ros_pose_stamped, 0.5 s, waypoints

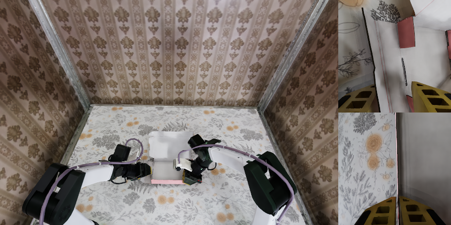R 231 -55 55, -26 49 -83, 95 1 -30, 1. L 272 122 29, 20 -66 -72, 2 -73 68, 29. Camera -81 7 856, 67 2 -74, 3 -100 0
right_pose: {position: {x: 0.2309, y: -0.0552, z: 0.0547}, orientation: {x: -0.701, y: -0.650, z: -0.074, w: 0.284}}
right_gripper: {position: 0.0013}
left_pose: {position: {x: 0.2724, y: 0.1220, z: 0.0288}, orientation: {x: 0.926, y: 0.048, z: 0.091, w: 0.362}}
left_gripper: {position: 0.0293}

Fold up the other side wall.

right_pose: {position: {x: 0.2250, y: -0.0573, z: 0.0327}, orientation: {x: -0.691, y: -0.674, z: -0.139, w: 0.221}}
right_gripper: {position: 0.0000}
left_pose: {position: {x: 0.2707, y: 0.1120, z: 0.0308}, orientation: {x: 0.935, y: 0.052, z: 0.111, w: 0.332}}
left_gripper: {position: 0.0300}
